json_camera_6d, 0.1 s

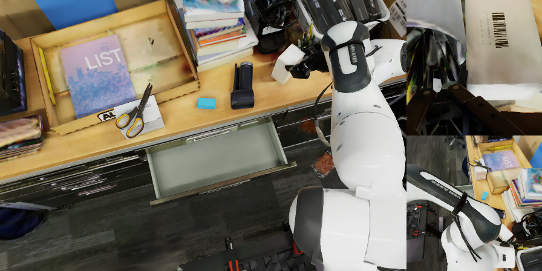R 292 -240 999, -49 -18 85, -66 71 -23, 74. Camera 1340, 0 -30 -95
{"arm": {"position": [0.292, -0.240, 0.999], "rotation": [0.567, 0.677, 0.469, -0.664, 0.713, -0.226], "gripper": 0.074}}

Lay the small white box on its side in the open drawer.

{"arm": {"position": [0.293, -0.242, 1.003], "rotation": [0.572, 0.677, 0.463, -0.664, 0.713, -0.224], "gripper": 0.034}}
